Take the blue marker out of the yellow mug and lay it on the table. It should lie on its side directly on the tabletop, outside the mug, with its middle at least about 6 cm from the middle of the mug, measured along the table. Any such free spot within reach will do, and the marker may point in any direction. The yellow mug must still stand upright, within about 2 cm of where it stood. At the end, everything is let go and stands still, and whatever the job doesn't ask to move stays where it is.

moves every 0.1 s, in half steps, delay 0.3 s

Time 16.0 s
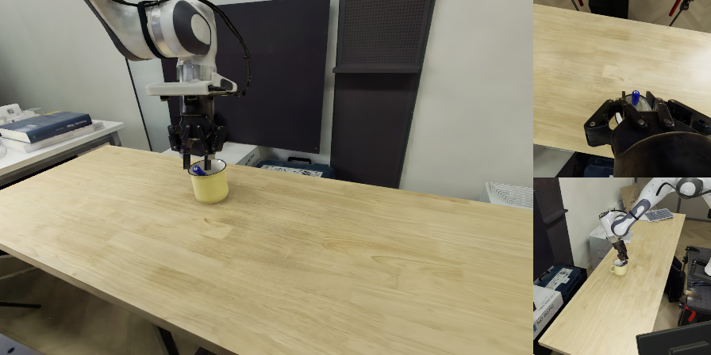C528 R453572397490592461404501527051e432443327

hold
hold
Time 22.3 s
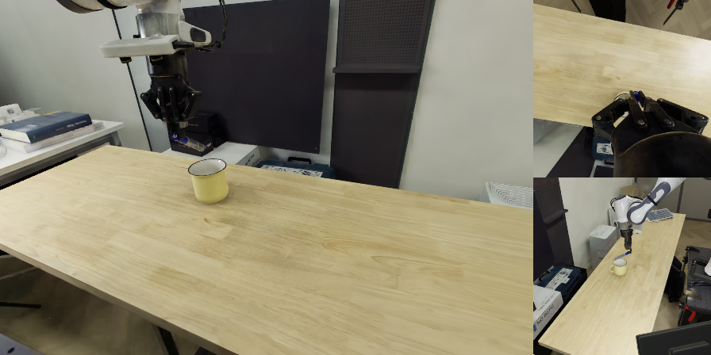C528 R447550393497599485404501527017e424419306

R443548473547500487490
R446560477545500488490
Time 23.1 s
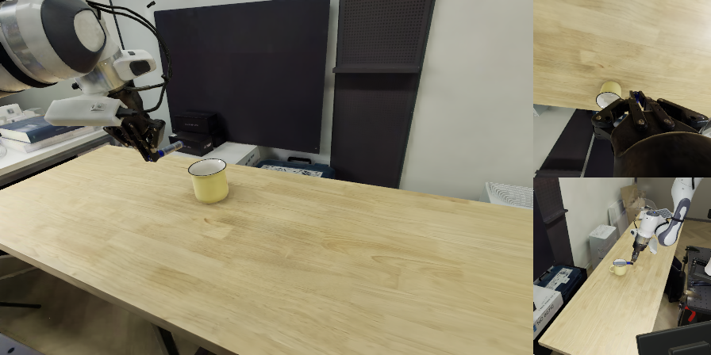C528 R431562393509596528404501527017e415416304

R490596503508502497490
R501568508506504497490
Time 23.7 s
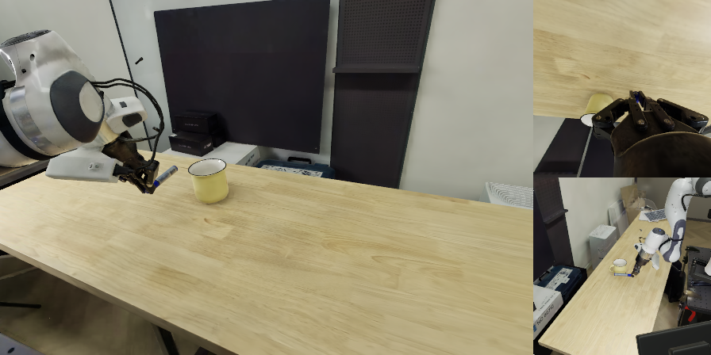C528 R425583393510593535403501526017e405431322

R504536504
R502530502
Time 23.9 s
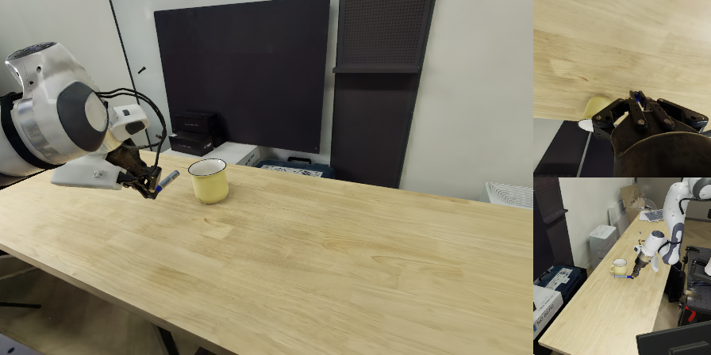C528 R425586393511593535403501526017e404434325

R502524502
R502520502
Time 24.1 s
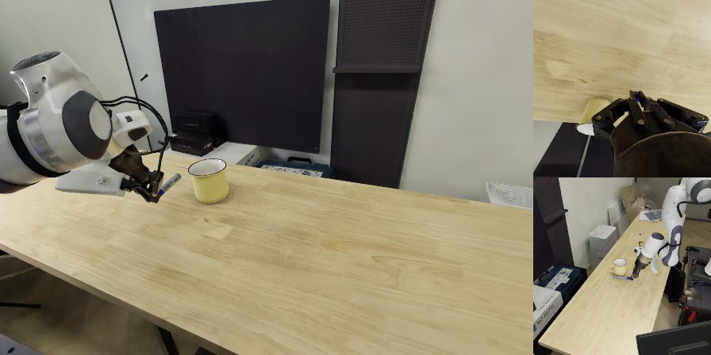C528 R426589393511593536403501526017e404437327

R502512502
R502512502
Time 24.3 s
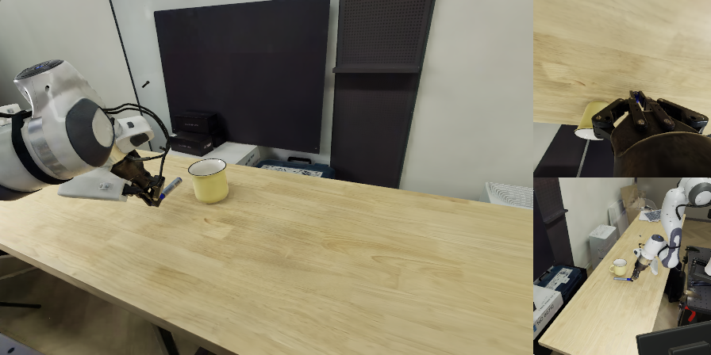C528 R426591393511593536403501526017e403439328

R502512502
R502508502
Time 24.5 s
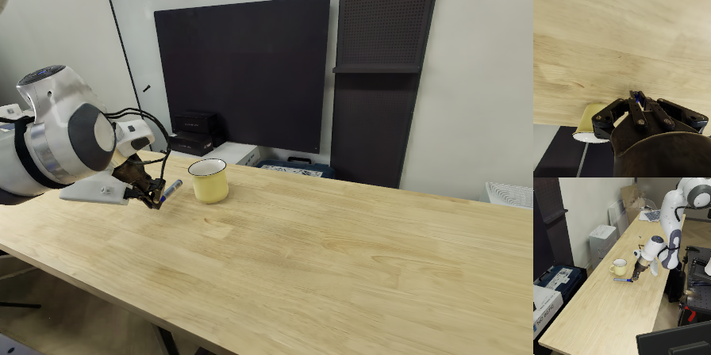C528 R426593393511593536403501526017e403440329

R504506500
R504500500
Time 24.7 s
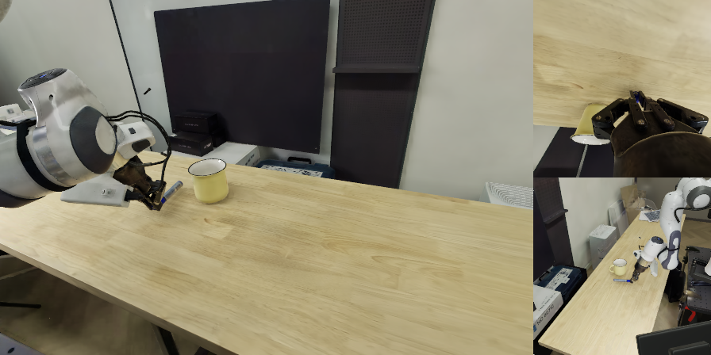C528 R425594394511593536403501526017e403441330

R504498500
R504496500
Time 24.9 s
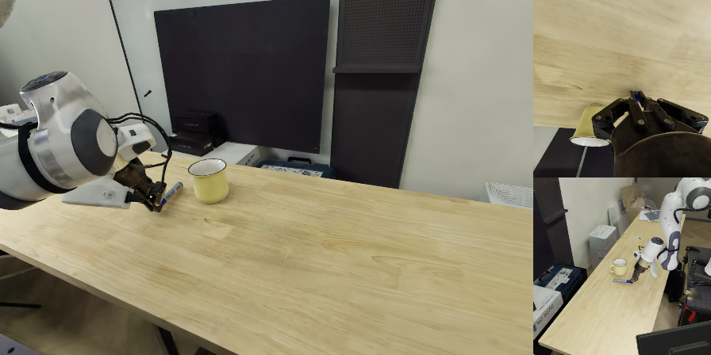C528 R425595394511593536403501526017e403442330

R504496500
R504498498
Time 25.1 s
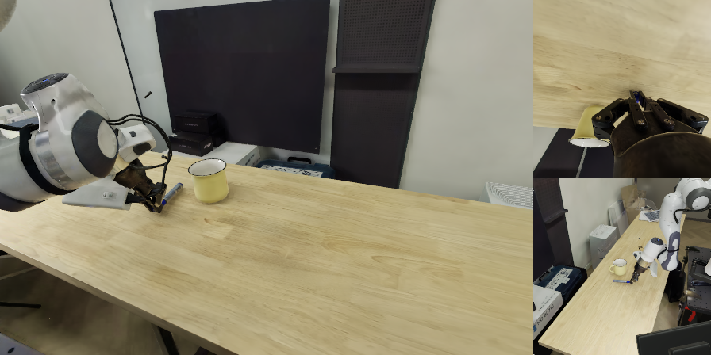C528 R425595394511593536403501526017e403443330

R501498494
R501498494
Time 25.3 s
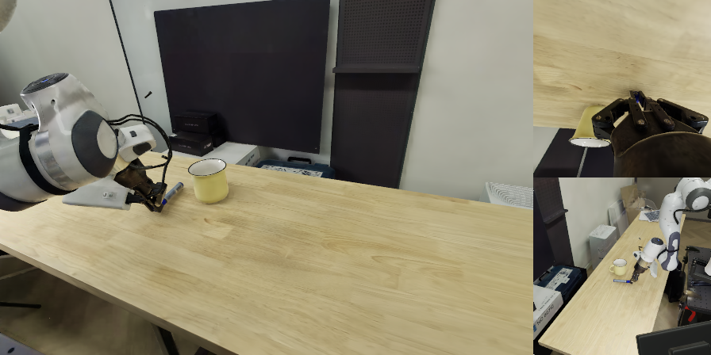C528 R426595394511592537404501527017e403443330

R501498494
R501498494
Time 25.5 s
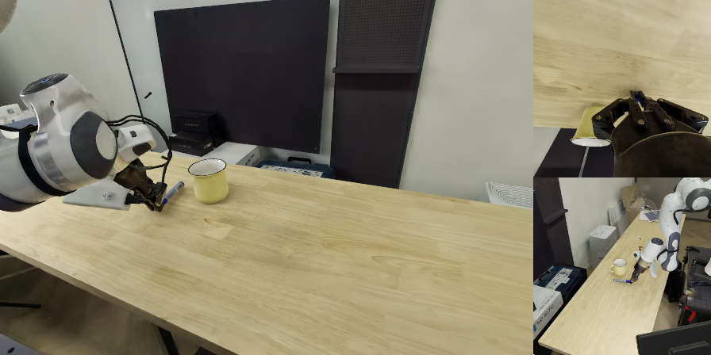C528 R426595394511592537404500528017e403443331

R502496496
R502496498
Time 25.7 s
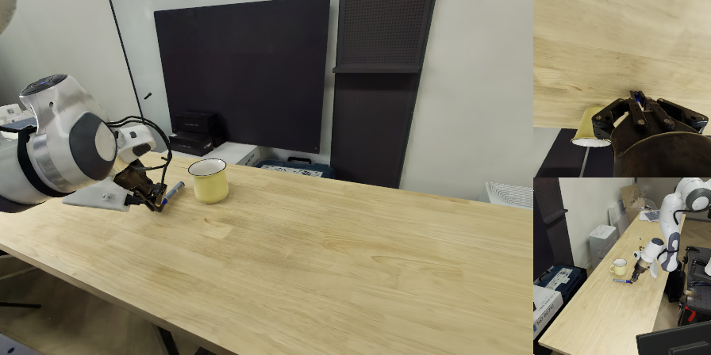C528 R426595394511592537404500528017e402443331

hold
hold
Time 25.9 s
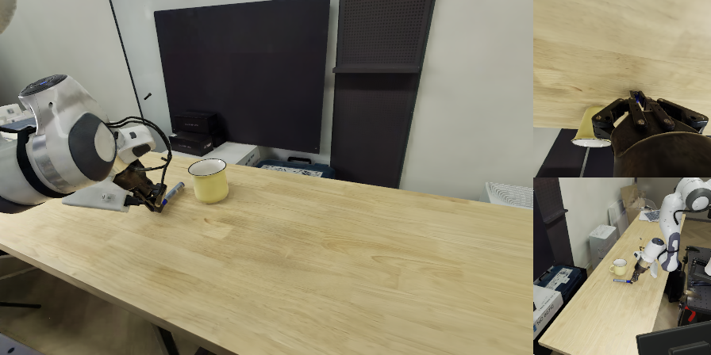C528 R426595394511592537404500528017e402443331

hold
hold
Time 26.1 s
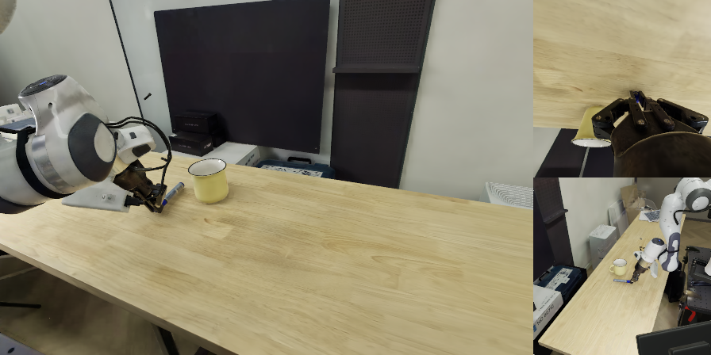C528 R426595394511592537404501528017e402443331

hold
hold
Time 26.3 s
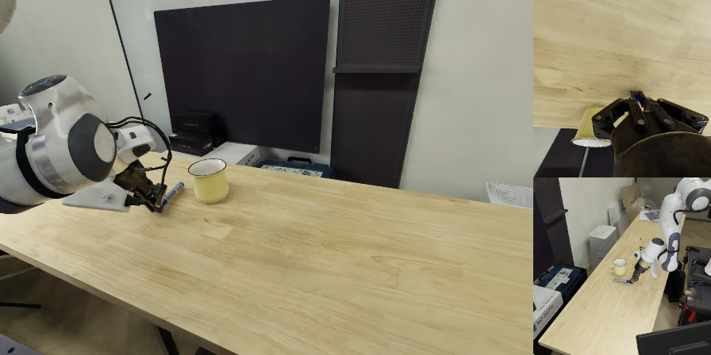C528 R426595394511592537404501527017e403443331

hold
hold
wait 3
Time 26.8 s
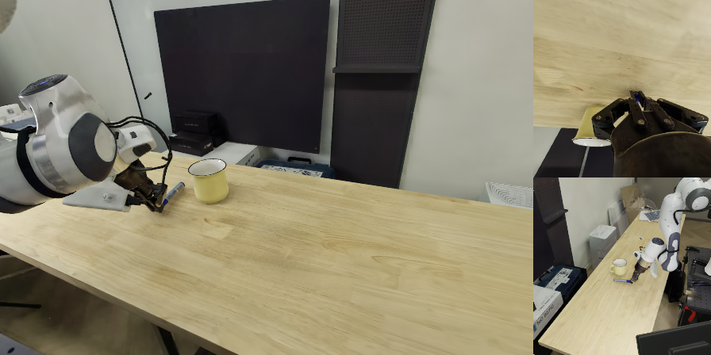C528 R426595394511592537404501528017e403443331

hold
hold
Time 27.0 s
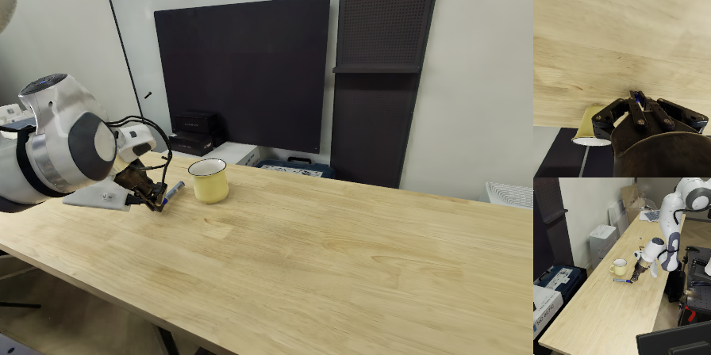C528 R426594394511592538404501528017e403443330

R500502498498500500528
R500500498498500500528
R500500498498500500527
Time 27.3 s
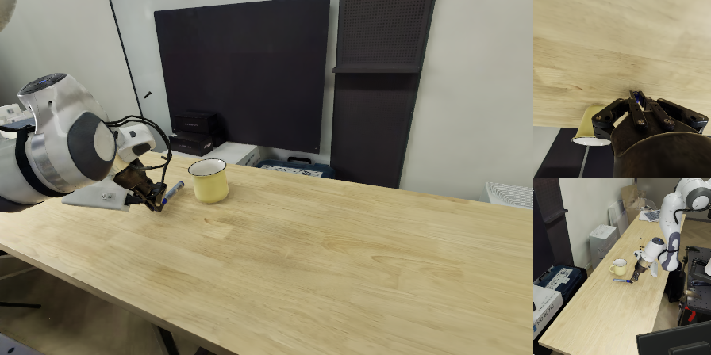C528 R426594394511592538404500528017e403442330

R500500498498500500519
R499482492498500500510
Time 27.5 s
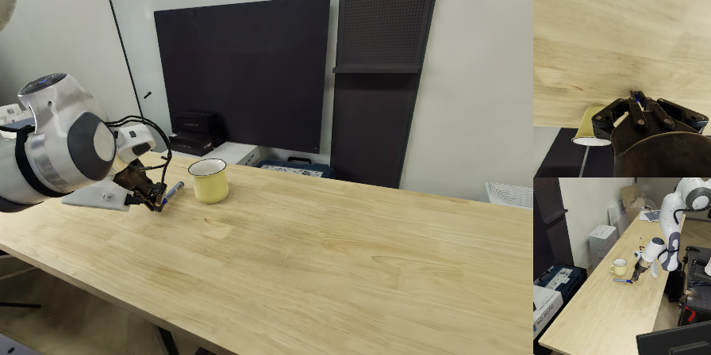C528 R426594394511592538404500528026e403442330

R497466486
R494426480
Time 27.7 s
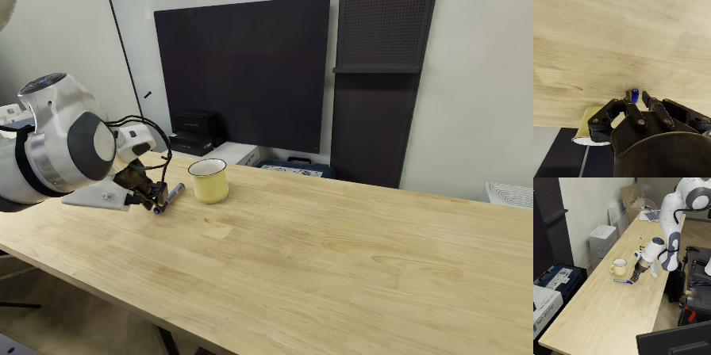C528 R426594394511592538404500528044e403442330

R493392475
R496374476
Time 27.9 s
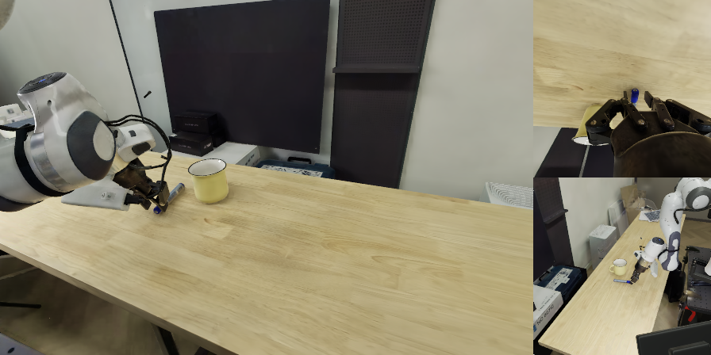C528 R426593393511592538404500528045e403441329

R496368476
R494404478
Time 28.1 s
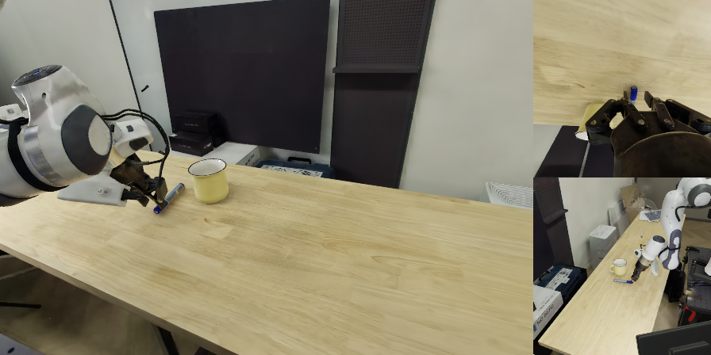C528 R425590393511592538404500527045e404438327

R492444481
R494478484
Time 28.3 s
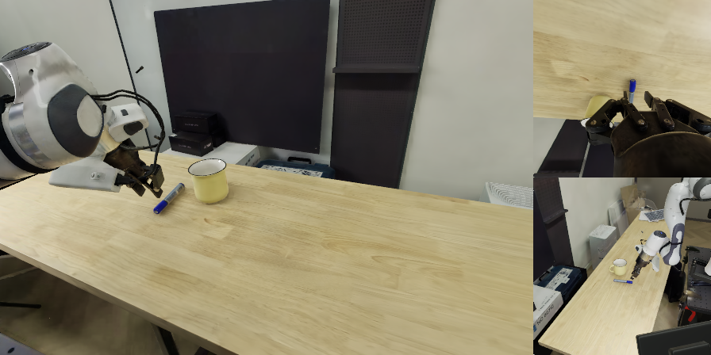C528 R426579392511592538404500528045e405429320

R499498490
R502504496
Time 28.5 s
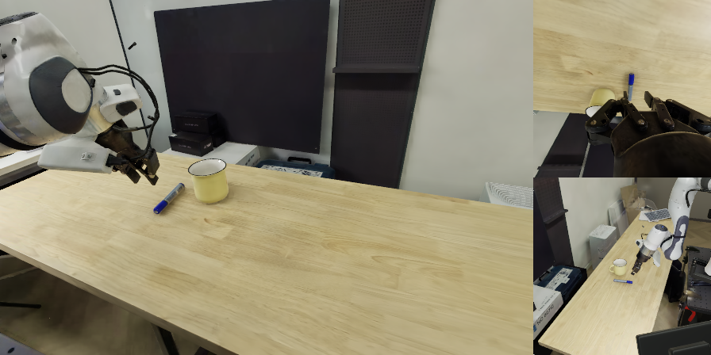C528 R425573391511592538404500528045e405424315

hold
R500502504
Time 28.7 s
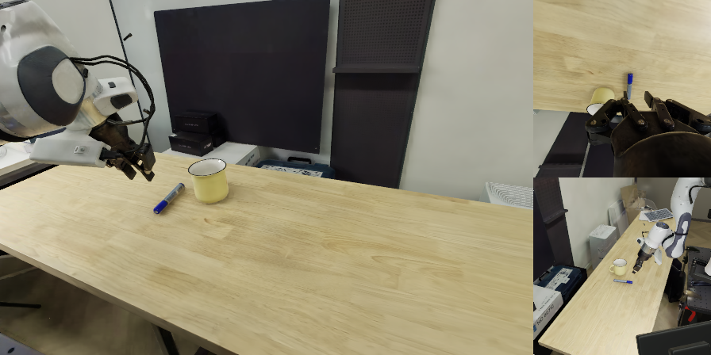C528 R425571390510592537404499527045e406422312

R500502504
R500504504
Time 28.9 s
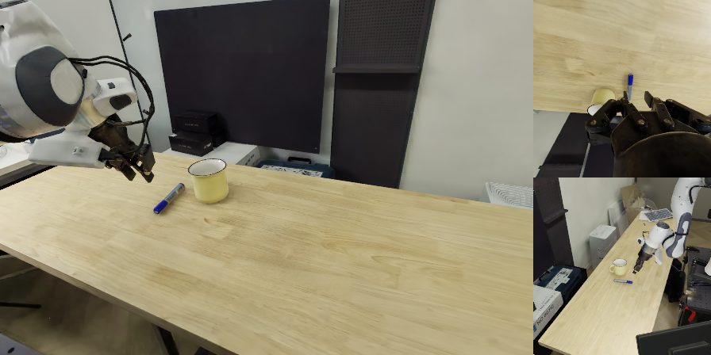C528 R425571389510592537404500527045e405422312

R500504504
R502504504
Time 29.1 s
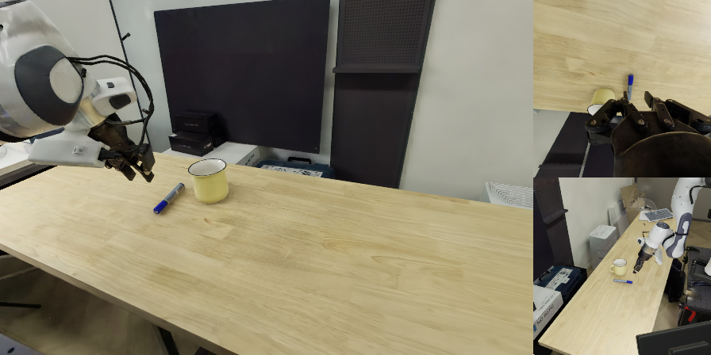C528 R425571389511592537404501527045e405422312

R500504504
R500504504
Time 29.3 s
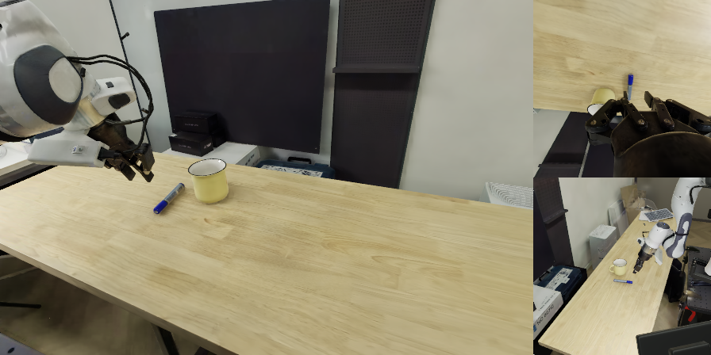C528 R425571389511592537404501527045e405422312

R500504504
R500504504
R500502504
R498502504
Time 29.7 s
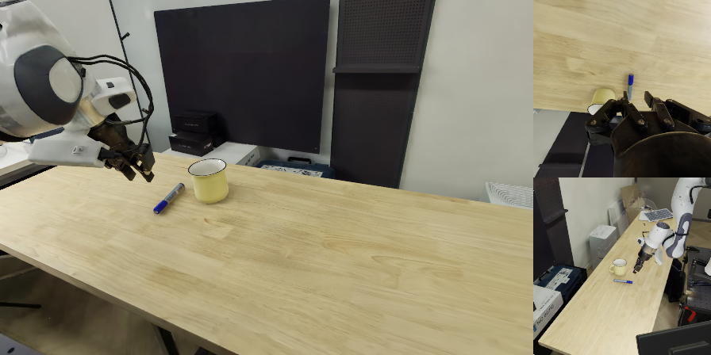C528 R425571389511592537404501527045e404422312

hold
hold
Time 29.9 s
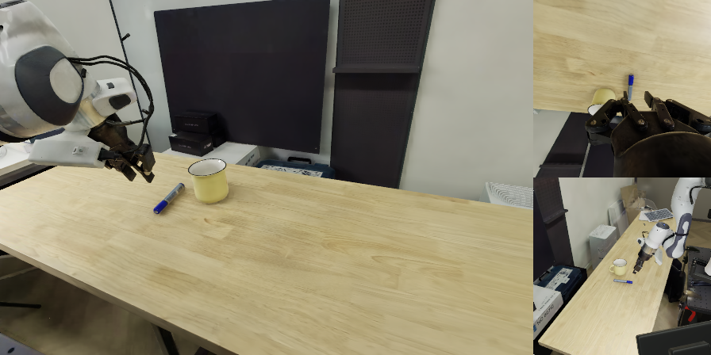C528 R425572389511592537404501528045e404422312

hold
hold
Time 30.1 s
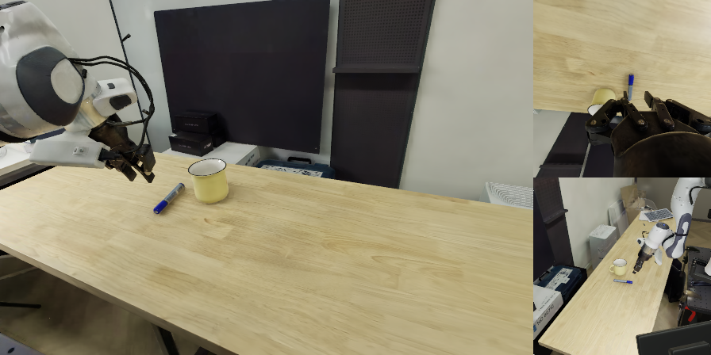C528 R425572390511592537404501528045e404422313

hold
hold
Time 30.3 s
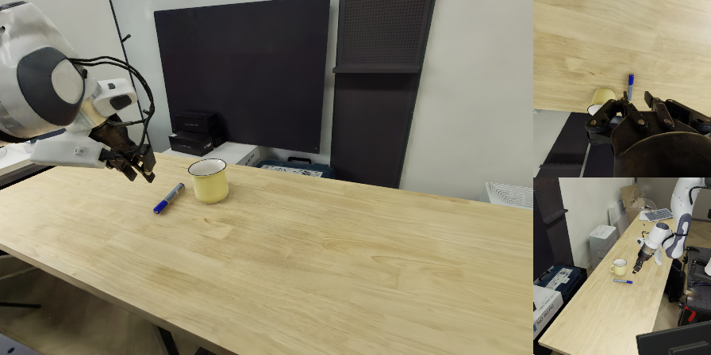C528 R425572390511592537404501528045e404422313

hold
hold
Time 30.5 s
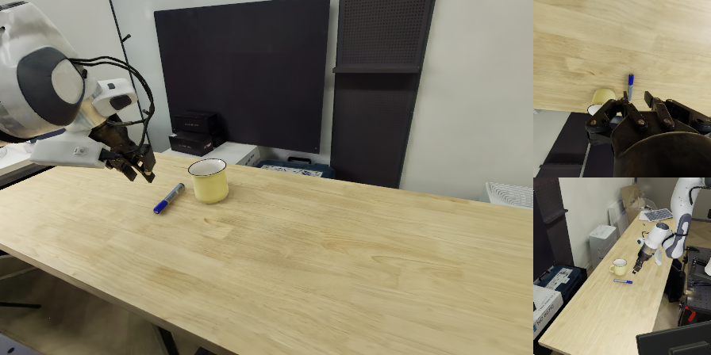C528 R425572390511592537404501528045e404422313

hold
hold
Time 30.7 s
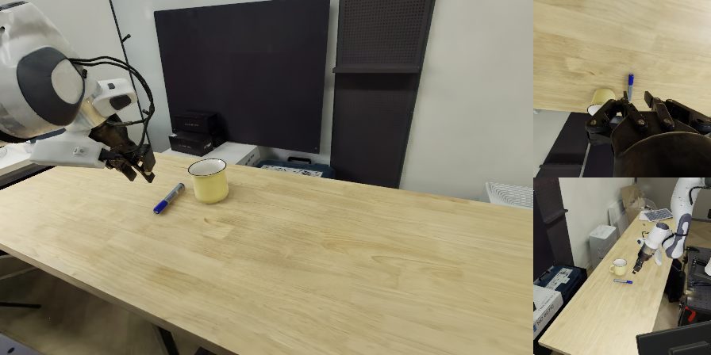C528 R425572390511592537404501528045e404422313

hold
hold
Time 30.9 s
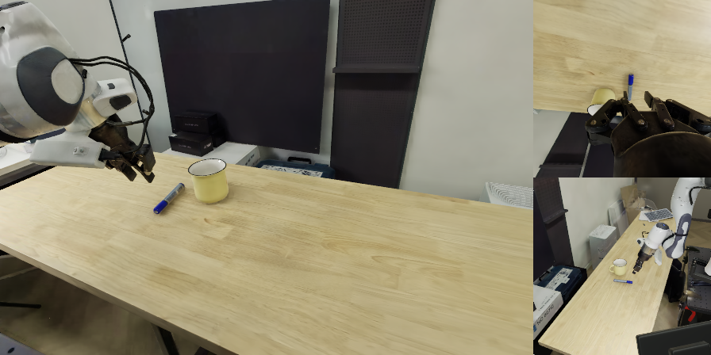C528 R425572390511592537404501528045e404422313

hold
hold
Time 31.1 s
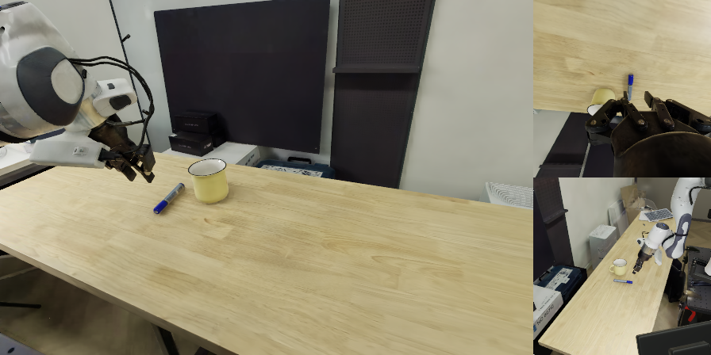C528 R425572390511592537404501528045e404422313

hold
hold
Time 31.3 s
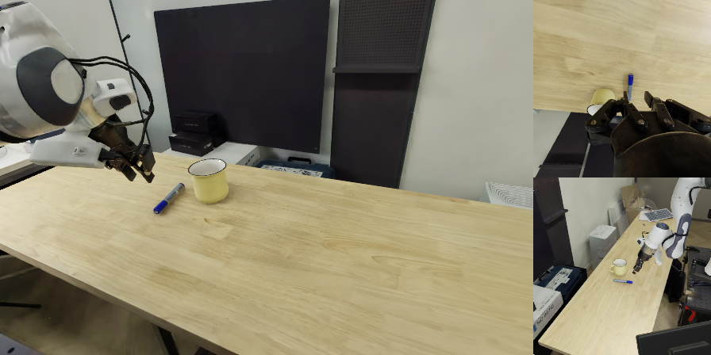C528 R425572390511592537404501528045e404422313

done
